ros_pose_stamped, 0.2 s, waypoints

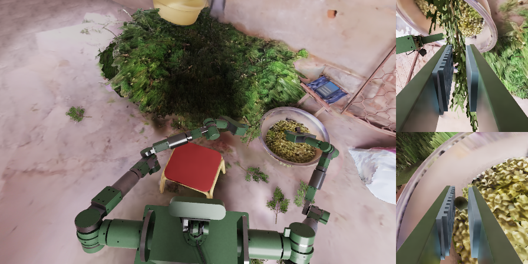R 696 -534 216, 69 38 -62, 25 -92 -28, 12. L 629 -244 338, 35 -76 -55, 73 59 -35, 12. Camera -128 -4 1405, 55 2 -84, 7 -100 2
right_pose: {position: {x: 0.6959, y: -0.5337, z: 0.2165}, orientation: {x: -0.897, y: -0.060, z: -0.397, w: 0.184}}
right_gripper: {position: 0.0119}
left_pose: {position: {x: 0.6285, y: -0.2441, z: 0.3383}, orientation: {x: 0.303, y: 0.826, z: -0.337, w: 0.335}}
left_gripper: {position: 0.0120}

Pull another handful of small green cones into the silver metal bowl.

right_pose: {position: {x: 0.7138, y: -0.5868, z: 0.1247}, orientation: {x: -0.904, y: -0.071, z: -0.405, w: 0.115}}
right_gripper: {position: 0.0000}
left_pose: {position: {x: 0.6283, y: -0.2443, z: 0.3382}, orientation: {x: 0.300, y: 0.826, z: -0.338, w: 0.336}}
left_gripper: {position: 0.0000}
